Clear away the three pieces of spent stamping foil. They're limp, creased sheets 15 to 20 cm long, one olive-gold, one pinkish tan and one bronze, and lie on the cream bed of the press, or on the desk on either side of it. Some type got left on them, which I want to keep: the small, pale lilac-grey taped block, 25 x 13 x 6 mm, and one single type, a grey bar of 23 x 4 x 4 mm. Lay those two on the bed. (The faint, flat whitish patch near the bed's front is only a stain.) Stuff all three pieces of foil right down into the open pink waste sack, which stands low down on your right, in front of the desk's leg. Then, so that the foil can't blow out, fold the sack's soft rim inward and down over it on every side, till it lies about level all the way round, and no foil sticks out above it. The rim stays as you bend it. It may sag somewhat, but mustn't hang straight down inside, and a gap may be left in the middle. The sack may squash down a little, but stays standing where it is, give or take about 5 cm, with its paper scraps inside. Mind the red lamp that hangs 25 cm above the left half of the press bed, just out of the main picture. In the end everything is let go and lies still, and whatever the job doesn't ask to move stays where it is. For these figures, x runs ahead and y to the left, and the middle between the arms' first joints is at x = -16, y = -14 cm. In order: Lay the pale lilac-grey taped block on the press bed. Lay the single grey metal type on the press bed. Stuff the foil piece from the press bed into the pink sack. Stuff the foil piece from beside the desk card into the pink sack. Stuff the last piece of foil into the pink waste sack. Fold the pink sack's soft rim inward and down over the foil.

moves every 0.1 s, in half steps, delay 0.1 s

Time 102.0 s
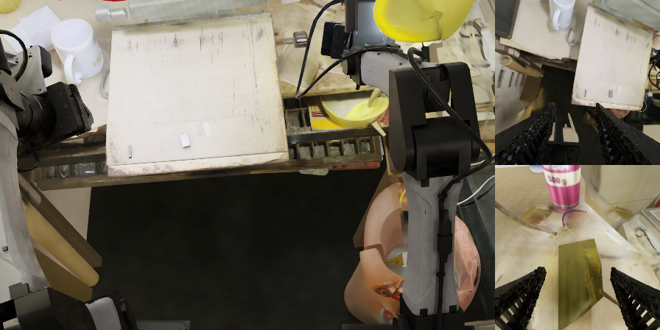C563 R551712433515561578599497483093 L435665349513588545593474525058

R505510506503494500500
R505508506
R505510506
R505510503
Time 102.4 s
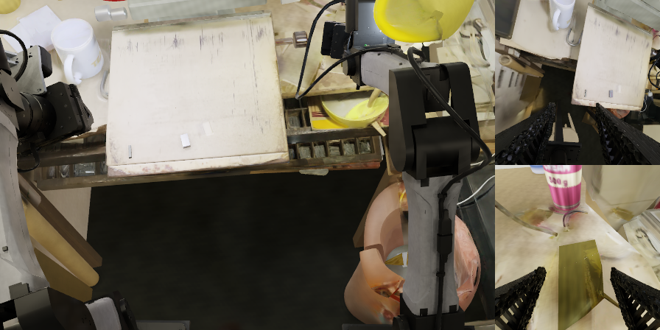C563 R551712433514560578599497484093 L435665349513588545593474525058

R503510500
R500506500
hold
hold
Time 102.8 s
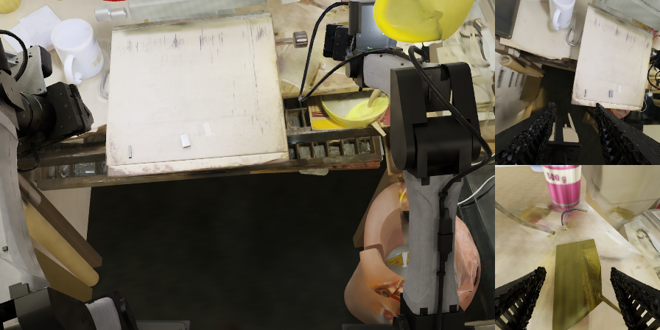C563 R552713433513560579599497486093 L435665349513588545593474525058

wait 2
R501508502
R502514506
R504518507
R504516507
